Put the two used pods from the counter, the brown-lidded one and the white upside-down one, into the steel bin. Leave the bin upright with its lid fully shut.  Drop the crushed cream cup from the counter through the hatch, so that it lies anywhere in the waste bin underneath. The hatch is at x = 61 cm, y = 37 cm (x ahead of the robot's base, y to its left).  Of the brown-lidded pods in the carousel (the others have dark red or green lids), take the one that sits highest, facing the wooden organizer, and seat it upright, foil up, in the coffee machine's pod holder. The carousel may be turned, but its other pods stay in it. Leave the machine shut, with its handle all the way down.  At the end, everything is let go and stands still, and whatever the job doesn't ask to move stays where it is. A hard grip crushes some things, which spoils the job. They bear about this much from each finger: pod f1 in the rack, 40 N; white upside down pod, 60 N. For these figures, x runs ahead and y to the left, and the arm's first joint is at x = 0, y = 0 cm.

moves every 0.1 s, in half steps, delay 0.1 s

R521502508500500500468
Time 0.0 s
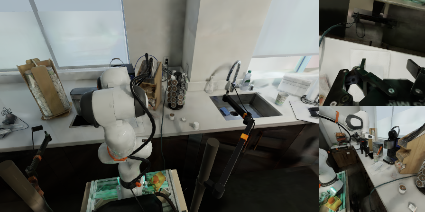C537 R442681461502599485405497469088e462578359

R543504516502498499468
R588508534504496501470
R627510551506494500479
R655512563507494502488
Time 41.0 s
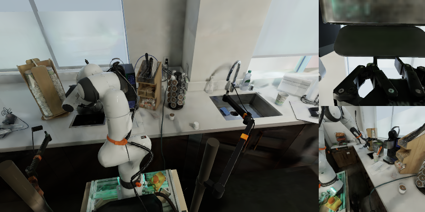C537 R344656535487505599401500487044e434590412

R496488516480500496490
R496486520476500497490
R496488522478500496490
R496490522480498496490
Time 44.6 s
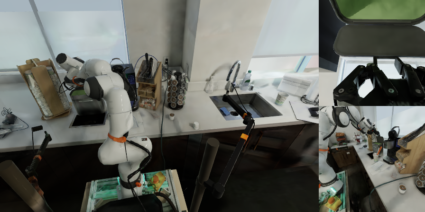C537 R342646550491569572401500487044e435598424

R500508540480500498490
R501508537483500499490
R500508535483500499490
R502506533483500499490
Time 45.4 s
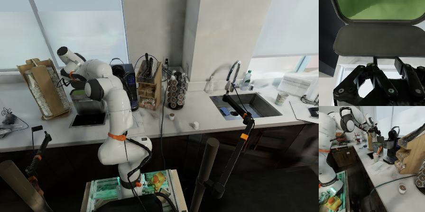C537 R341646554492577563401501486044e432605430

R505508522494502500490
R506508519494502500490
R508508519494502500490
R507506517
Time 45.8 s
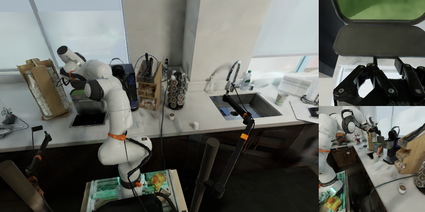C537 R341646555492578562401501486044e430607431

R506506513
R504504507
R503502503
hold
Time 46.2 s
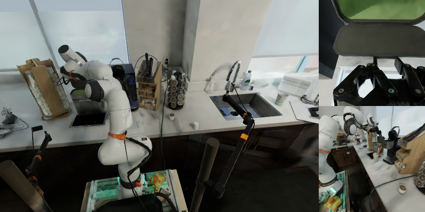C537 R341647557492579560401500486044e429609433

hold
hold
hold
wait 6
R502502499500500500515
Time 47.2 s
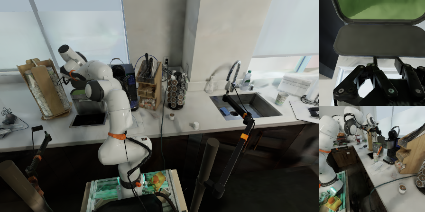C537 R341647557492579560401500486044e429610433

R502500499500500500515
R502498499500500500515
R502496499500500500507
R505498482507500502500
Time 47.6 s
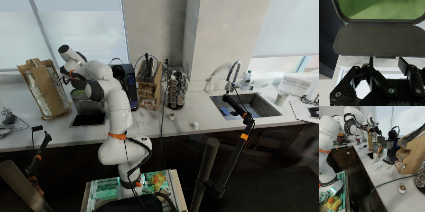C537 R341647557492579560401501486059e430609433

R507500462513500502500
R513506440522498504500
R523512418526500503500
R528538427530502503500
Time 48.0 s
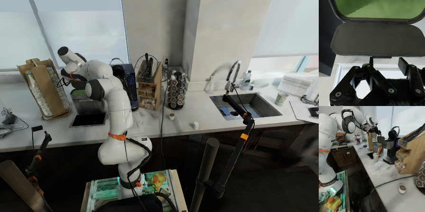C537 R339646555489575565401500484059e432605430

R532562442530504503500
R527564473526504504500
R519558500521502506500
R505534522516500505500
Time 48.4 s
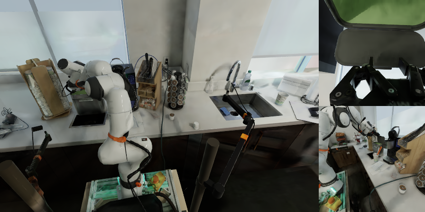C537 R342652551490564576401502485059e436598424

R492514536512500507500
R480506544511500507500
R470502553511498509500
R465504557511498509500
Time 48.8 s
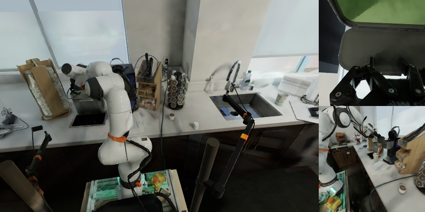C537 R345655556491560580401504486059e435599425

R465506557511498509500
R467508542507498508500
R468508524505498509500
R469506514504498507500
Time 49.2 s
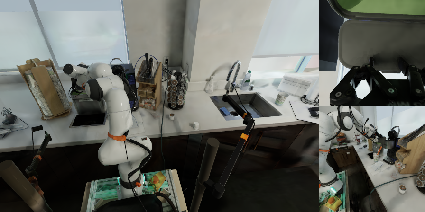C537 R344655562491557582401504486059e434603429

R473502506504498507500
R478492482494498506500
R483482459482498503500
R492468427465498500500
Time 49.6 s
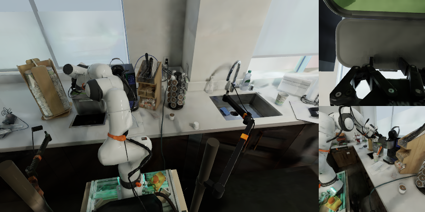C537 R342655563490557582401502486059e433604429

R506452398453500496500
R515450397456500493500
R516456407464498492500
R514480435475498495500
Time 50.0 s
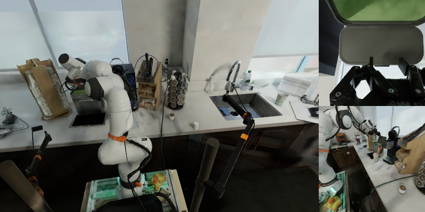C537 R342648552490571570401499486059e434600426

R511502459484498496500
R511516474489498497500
R508520479491498497500
R508518479491498497500
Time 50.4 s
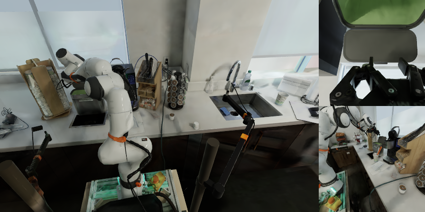C537 R342645548491575566401499486059e435598424

R504514478493498498500
R503510482493498498500
R504504486
R506500492
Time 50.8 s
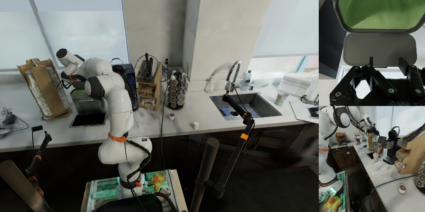C537 R343647546491577563401500485059e436598424

R505496496
R505496496
R503498497
R502498499
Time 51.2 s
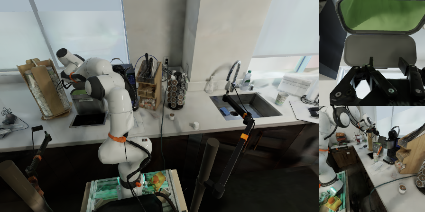C537 R343647546491577563401500485059e436597424

hold
hold
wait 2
R501504477494500500500
R502508451487500498500
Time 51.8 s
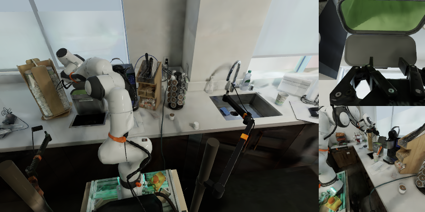C537 R343647545491578562401500485059e436597423

R509516401472500496500
R518518361460500493500
R562516355458500492500
R606514367462502493500
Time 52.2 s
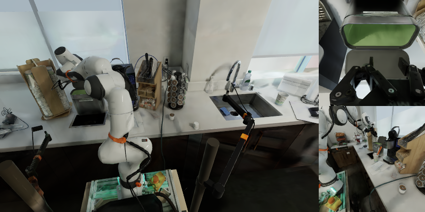C537 R344650532492587549401499486059e438593418

R654512403470504492500
R684512431477504494500
R697512446483506493500
R696510451486506494500
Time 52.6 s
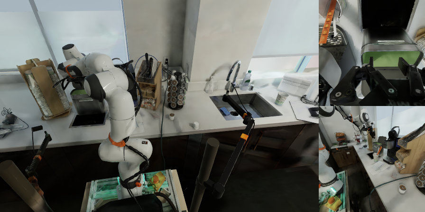C537 R363652517494595532401498487059e445585405

R692508452488506495500
R690504450488504495500
R688502453486504496500
R685502454486504496500
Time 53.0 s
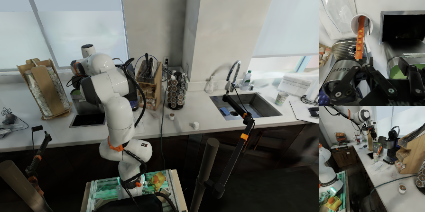C537 R392655511497598522401499490059e449579390

R681508462489506497500
R679512468489506497500
R676522475491506499510
R675528484491504499510
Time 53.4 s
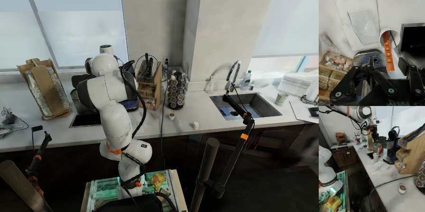C537 R421657505499599514400500494060e451578381

R672536494494506500508
R668540503496506499500
R665546514498506501500
R664552525500506500500
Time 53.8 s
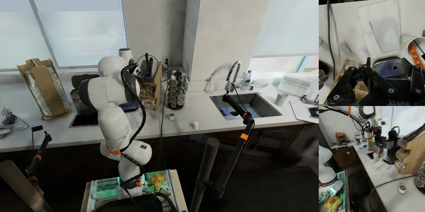C537 R449664502500600508400500498069e453577379

R664558538502506499500
R665564546504508499500
R668568551503508497500
R671570554503506495500
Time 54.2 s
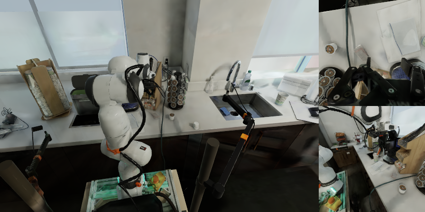C537 R474672502498600506400498504069e457577383

R676570557502506493500
R679566560502506493500
R681570564502506493500
R679578567500504494500
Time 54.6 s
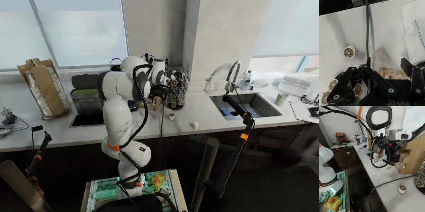C537 R498682503497600506400497509069e464579392

R657594563500502492500
R634608562501500491500
R597596556501498491500
R568580552502496493500
